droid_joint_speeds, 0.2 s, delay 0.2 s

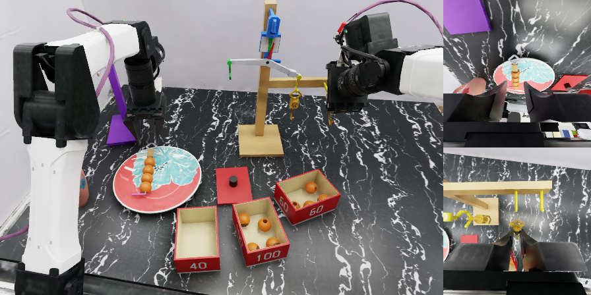R joints 21 103 84 -22 10 9, 472 -146 171, 77 11 -63, 14 -99 0, 16. L joints -2 128 118 -80 -4 -15, 401 293 87, 0 5 -100, 23 -97 -5, 41. Camera -106 12 552, 72 13 -68, 16 -99 -2

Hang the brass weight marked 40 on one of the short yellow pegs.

[-0.03, 0.16, 0.20, -0.03, -0.02, -0.01, 1.00, 0.00, -0.02, -0.01, 0.03, -0.01, 0.01, 0.54]
